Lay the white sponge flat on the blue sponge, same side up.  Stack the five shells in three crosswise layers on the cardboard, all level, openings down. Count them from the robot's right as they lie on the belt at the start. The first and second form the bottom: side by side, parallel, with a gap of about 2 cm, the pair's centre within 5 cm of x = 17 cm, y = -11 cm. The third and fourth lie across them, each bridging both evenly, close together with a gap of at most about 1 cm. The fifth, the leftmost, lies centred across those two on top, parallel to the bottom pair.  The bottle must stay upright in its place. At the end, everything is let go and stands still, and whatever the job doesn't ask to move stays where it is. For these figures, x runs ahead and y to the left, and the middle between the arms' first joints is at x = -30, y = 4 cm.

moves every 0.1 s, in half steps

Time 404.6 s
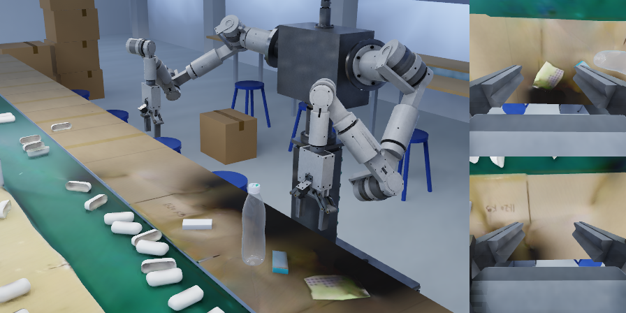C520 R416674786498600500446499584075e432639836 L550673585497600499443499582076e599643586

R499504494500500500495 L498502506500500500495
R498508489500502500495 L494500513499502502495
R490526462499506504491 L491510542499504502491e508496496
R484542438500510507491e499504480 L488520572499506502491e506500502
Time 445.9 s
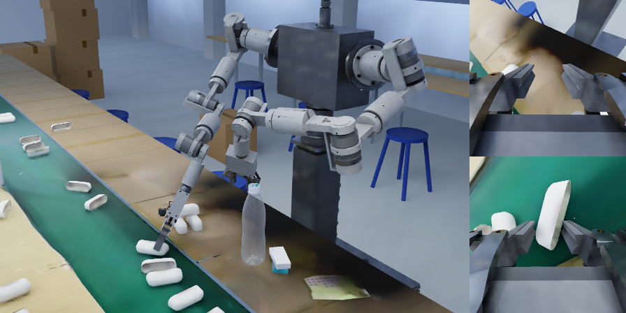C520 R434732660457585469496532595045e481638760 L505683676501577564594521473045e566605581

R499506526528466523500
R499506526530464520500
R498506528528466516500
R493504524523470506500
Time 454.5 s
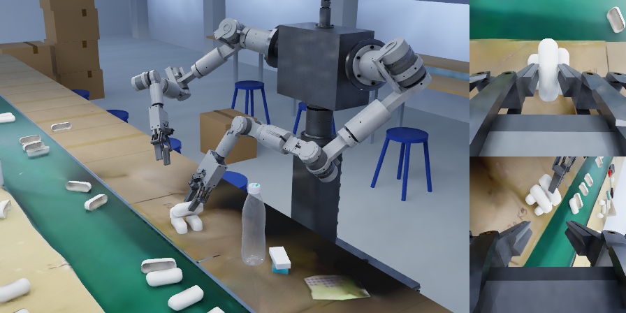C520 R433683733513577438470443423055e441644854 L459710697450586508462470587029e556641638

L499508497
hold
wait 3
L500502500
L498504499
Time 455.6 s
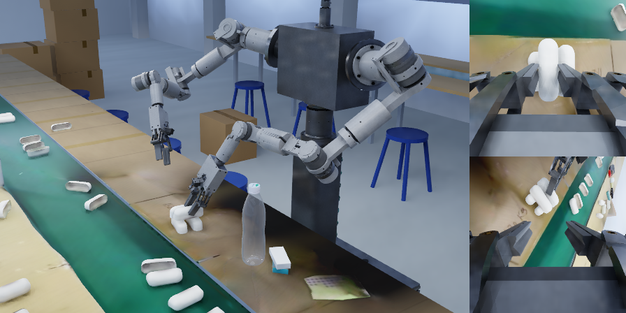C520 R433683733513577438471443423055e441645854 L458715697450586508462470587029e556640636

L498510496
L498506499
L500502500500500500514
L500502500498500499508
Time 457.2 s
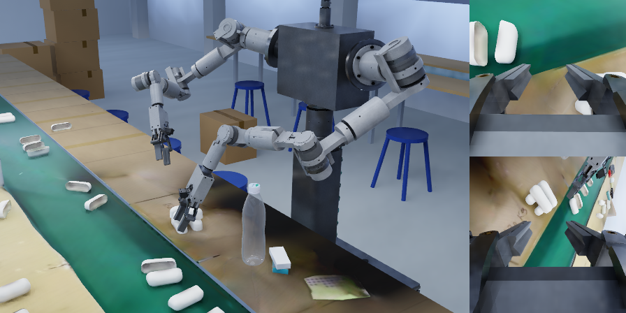C520 R433683733513577438471443423055e441645854 L451715662456590496475492597055e550627621

L473534378480512491500
L475532382480512491500
L480522412487510494500
L486518435491506496500
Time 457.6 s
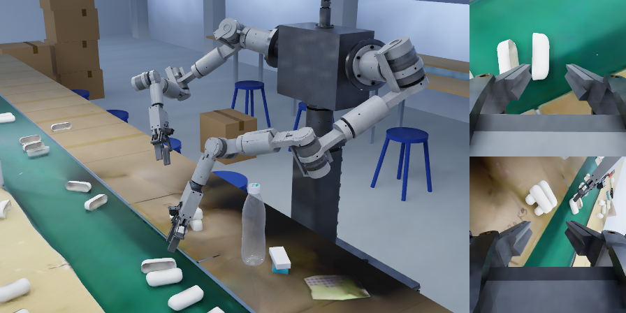C520 R433683733513577438471443423055e441645854 L447721642460591489483505598055e548624620

L492510466494502498500
L498504489
hold
hold
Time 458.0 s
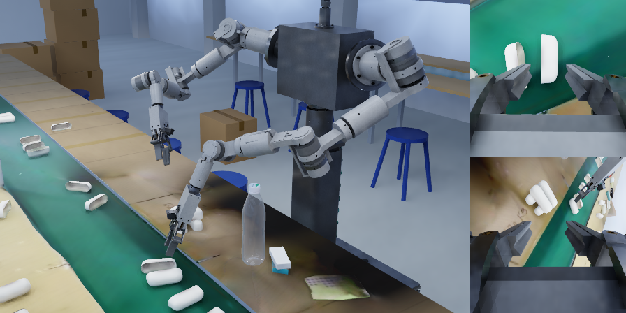C520 R433683733513577438471443423055e441645854 L446722637460591487483507598055e548624620

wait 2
L498504499
L498508499
L493528500501502498500
L488544499
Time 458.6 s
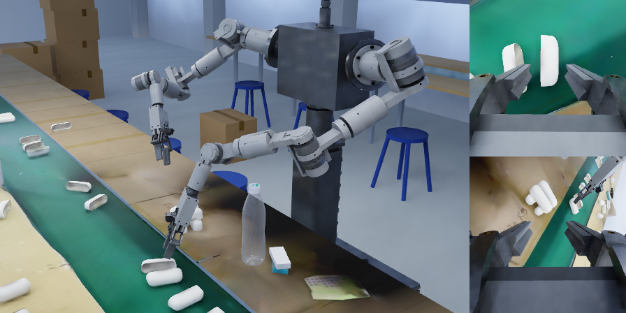C520 R433683733513577438471443423055e441645854 L444725636460591487485507599055e547624623

L490550501503502499495
L491550499502500501495
L496534499500498500491
L498518503500500500491
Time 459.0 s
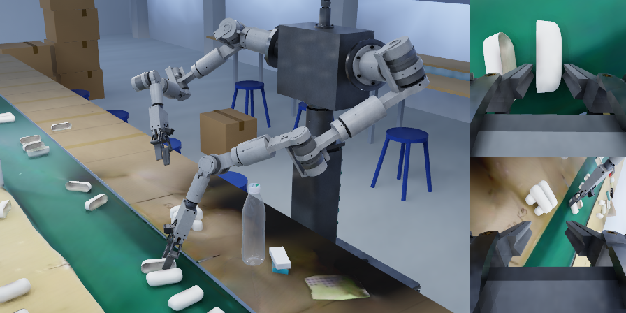C520 R433683733513577438471443423055e441645854 L443734636461591488485507599046e547627631

L499506502500500500491
L500502500500500500491
L500500500500500500491
L500500500500500500491
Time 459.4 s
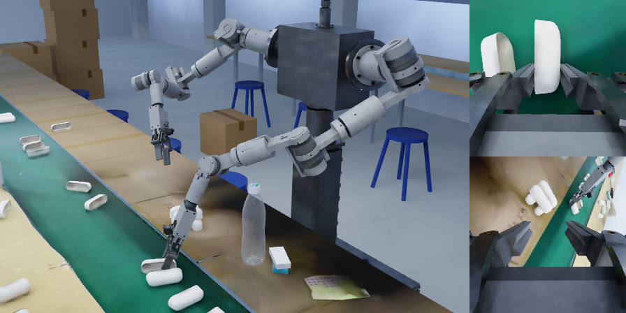C520 R433683733513577438471443423055e441645854 L443734636460591488485507599035e547627632

L500500500500500500491
L500500500500500500491
L500480500500500500491
L500460500500500500495
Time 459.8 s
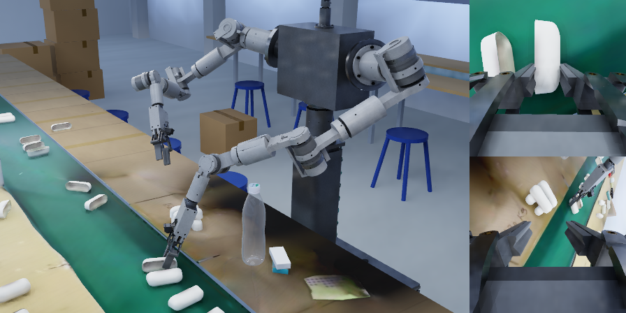C520 R433683733513577438471443423055e441645854 L443733637461591488485507599033e547627631

L500440500500502500495
L498426503502502501495
L500438529511504502506
L500456553519506503500
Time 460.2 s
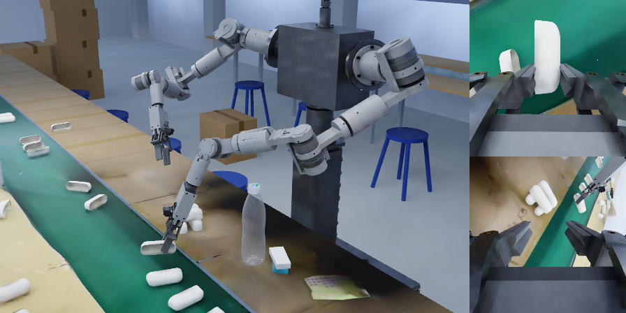C520 R433683733513577438471443423055e441645854 L443720640460591492487503599032e547622621

L503458586533508505500
L504454609540510505500
R500500493499498502500 L505452619543512505500
R501502484497494501500 L506450624544512506500
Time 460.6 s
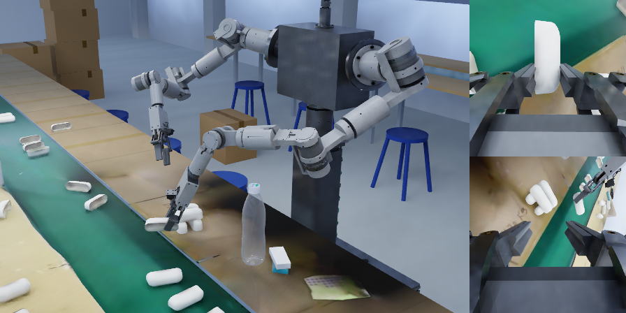C520 R433683733514577438472443423055e441645853 L443709665457587523496472596032e550623615

R508508445488482504500 L507448623544512506500
R514510411478472507500 L509448624544514503500
R519512392474468509500 L505454612539512502500
R519514390473468511500 L505460597535510502500
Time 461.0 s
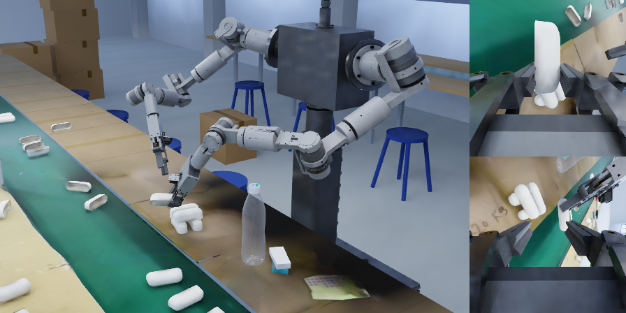C520 R435686714523568430493430429055e442649842 L445699689458574552507445583032e552627616

R515508416478478507500 L504474565523506501500
R510504449486488503500 L502484537514502500500e503516517
R506502477494494501500 L500494514e502512511
R503500492 L501500506
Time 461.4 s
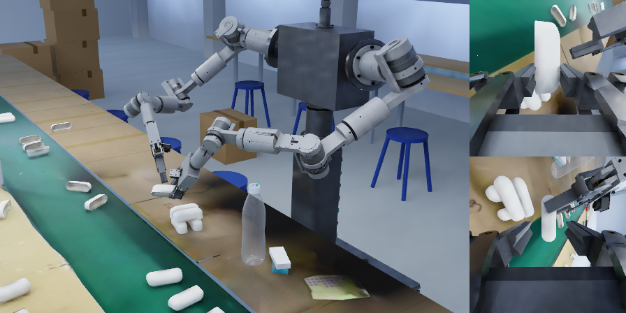C520 R437687705527563427501424435055e444652835 L445696696459569560508437578032e552629618

hold
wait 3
R499504497
R502506494497498501500
R506516480
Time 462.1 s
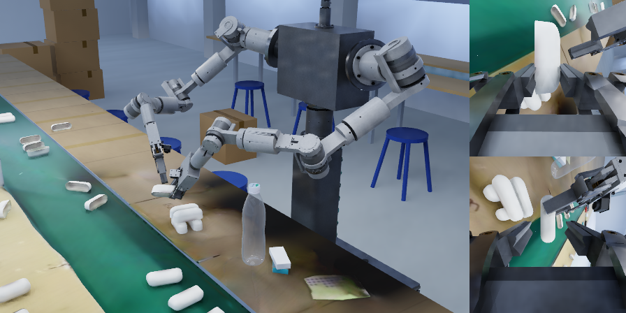C520 R437688704528562427501423436055e444652834 L445696696459569560508437578032e552629619

R510528471496500499500
R513532466496500499495
R515528464498500499495
R511518476500500500491
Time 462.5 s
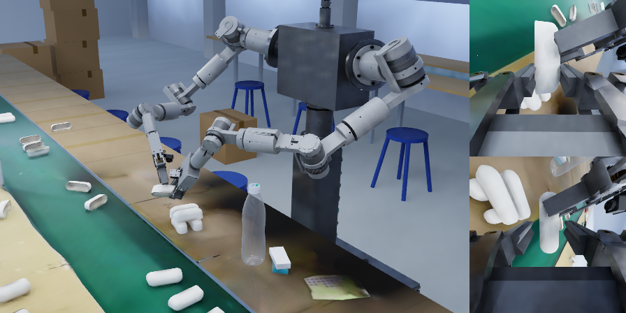C520 R439694698528560425501422437051e447655829 L445696696459569560508437578032e552629619

R504508486500500500491
R502504494500498500491
R501500498500500500491
R500500500500500500491
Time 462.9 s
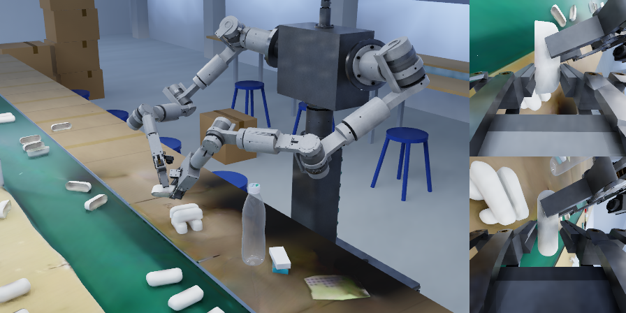C520 R440694696528560425501422437036e448655828 L445696696459569560508437578032e552629619

R500500500500500500491
R501498498500500500491
R500500500500500500491
R500500500500500500491 L500500500500500500524
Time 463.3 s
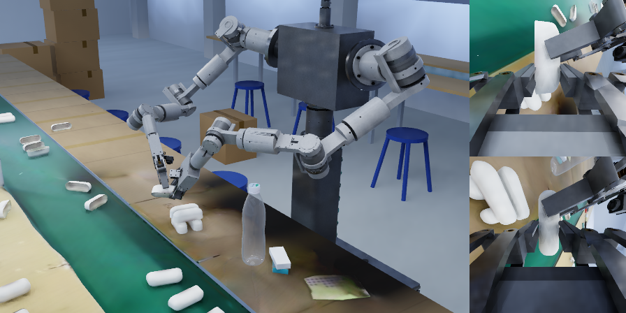C520 R440695696528561425501422437030e448655828 L445696696459569560508437578035e552629618

R500500500500500500495 L500500500500500500524
R500500500500500500495 L504492493500500500519
R500500500500500500495 L508484488
R500500500500500500506 L520466470
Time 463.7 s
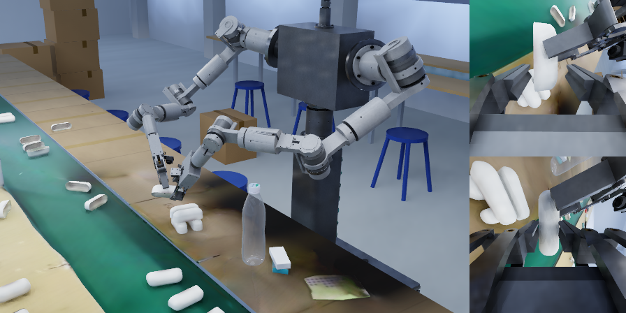C520 R440695696528560425501422437030e448655828 L446694696459569560509437578056e553629617

L531450453
R503502502506506494500 L540438433
R508502503511510491500 L548432424
R517504507526524479500 L548438421
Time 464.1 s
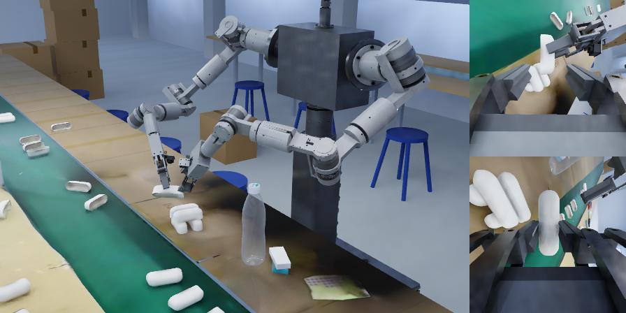C520 R441695696527564428490428432030e447654826 L455680682459569560509437578056e560626601

R525508510541540467500 L545442426
R531508511548550465500 L527466456
R534508513552560462500 L509488482e510506492
R536508515553564468500 Le502510504
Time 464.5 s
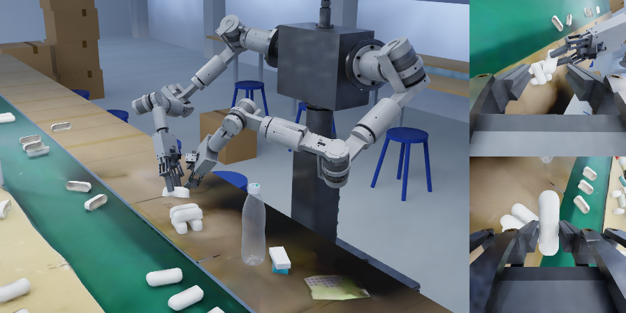C520 R448697700521581445442465427030e447653816 L460674674459569560508438578056e566625593

R536510515553568471500
R534516511544564477500
R530522508537558484500
R520528506526540491500
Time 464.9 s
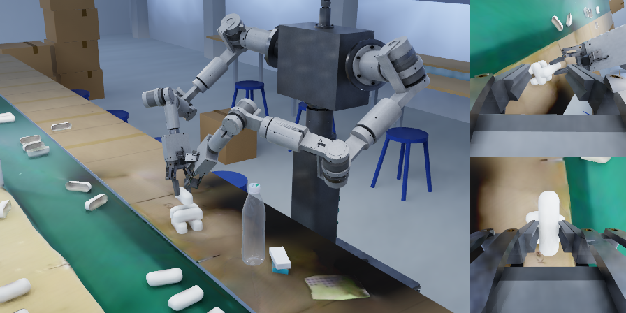C520 R453701702515592463411496454030e450652802 L460674674459569560508437578056e566625593

R513530502515520496500
R506522502507510497500
R502510501
R500504500
